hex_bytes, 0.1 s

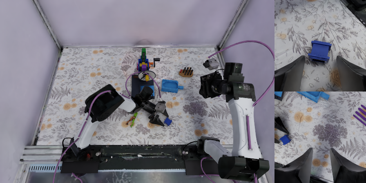R 314 718 434, -24 74 63, 94 0 35, 33. L 152 935 373, 86 27 -44, -46 0 -89, 58. Camera 958, 0 86 51, 100 0 0

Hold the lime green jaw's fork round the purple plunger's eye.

8008008008008008009D780D8128087D58147F4554
